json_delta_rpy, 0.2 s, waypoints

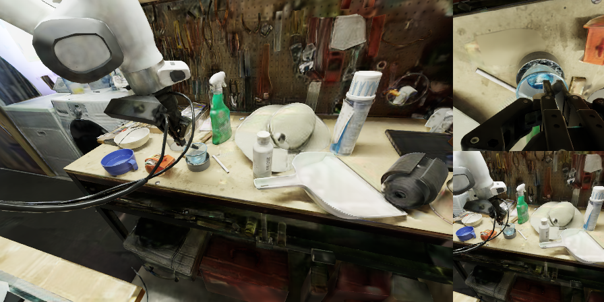R 436 -317 130, 21 -5 -98, 18 98 -1, 10. Camera 66 -585 378, 78 27 -56, 28 -96 -8

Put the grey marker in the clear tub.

{"arm": {"position": {"x": 0.6, "y": -6.1, "z": 34.1}, "rotation": {"roll": 0.2, "pitch": 0.1, "yaw": -0.7}, "grip": 0.00}}
